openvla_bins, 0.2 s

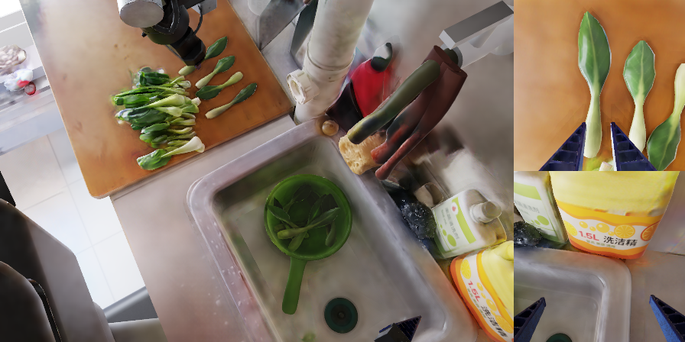R 273 261 546, 63 -27 73, 63 73 -28, 103. L -142 -247 852, 19 14 97, 72 65 -24, 27. Camera 854, 0 -34 -94

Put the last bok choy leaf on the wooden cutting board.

128 128 128 128 128 128 255 128 127 125 128 128 128 67
